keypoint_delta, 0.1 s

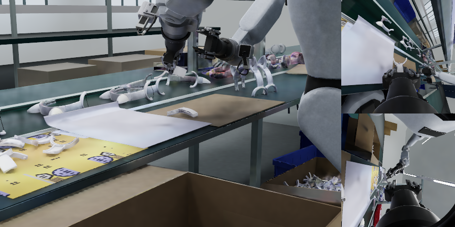R 75 84 1404, -49 -21 -85, 20 -97 12, 44. L 5 158 1323, -3 60 80, 36 -74 57, 26. Camera 323, 0 21 98, 100 0 0

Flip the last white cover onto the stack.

R517492517497505501499496502 L514501517498527483504506492
